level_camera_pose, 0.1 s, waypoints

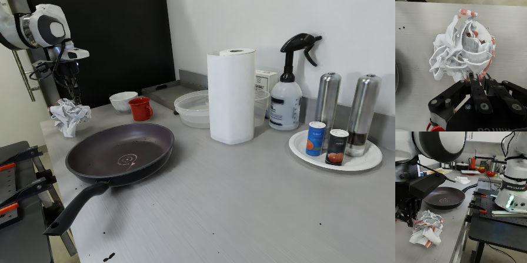R -503 270 888, -1 100 -3, -61 2 79, 12. Camera 384, -4 44 90, 100 8 0
R374568472499600497439502579012

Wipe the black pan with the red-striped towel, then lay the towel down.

R378574484500600500439500579001
